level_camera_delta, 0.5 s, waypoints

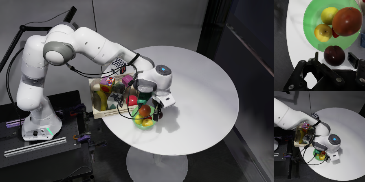R 113 1109 777, -2 100 0, 27 1 96, 72. Camera 1222, 0 76 65, 100 0 0

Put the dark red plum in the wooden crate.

R502507504500500498499
